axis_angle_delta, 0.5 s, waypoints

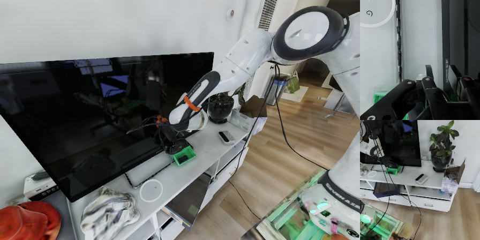R 577 394 153, 18 40 -90, 94 19 27, 27. Camera 48 577 681, 74 -41 -53, -47 -88 2

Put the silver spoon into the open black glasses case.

position: -1.2 -5.0 8.6; rotation: -0.74 0.34 -0.58 1.3; gripper: 8.7
